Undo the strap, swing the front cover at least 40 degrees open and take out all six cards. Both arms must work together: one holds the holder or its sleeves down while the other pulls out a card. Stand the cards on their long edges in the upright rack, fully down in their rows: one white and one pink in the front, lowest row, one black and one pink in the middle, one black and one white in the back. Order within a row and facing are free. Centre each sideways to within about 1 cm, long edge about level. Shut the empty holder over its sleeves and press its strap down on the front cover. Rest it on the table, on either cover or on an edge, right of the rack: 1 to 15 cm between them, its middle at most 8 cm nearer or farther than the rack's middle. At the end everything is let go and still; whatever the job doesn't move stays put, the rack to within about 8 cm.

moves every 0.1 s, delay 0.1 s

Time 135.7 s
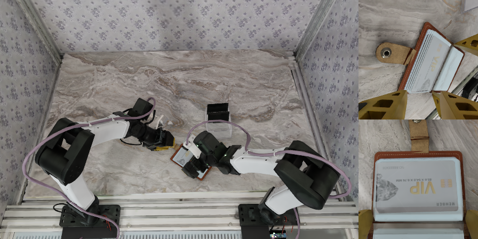C560 R509737345456583534560500580091 L490729351569572491571430493029

hold
R501502498
R501502498
R501502499
R501501499
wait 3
R500502500
R499503501
R499505501
R498505502
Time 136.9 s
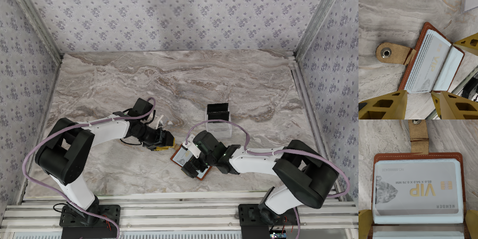C560 R509737345456583534560500580091 L490729351569572491571430493029

R497502503
R497500503
R497498502
R498498502
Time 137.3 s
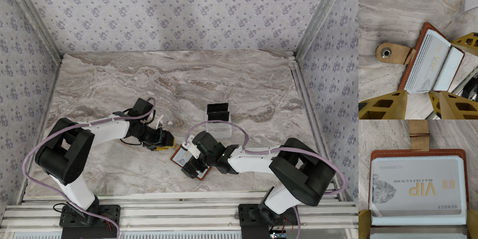C560 R509739345457584533560500580091 L490729351569572491571430493029

R498498502
R498498502
R499499501
hold
hold
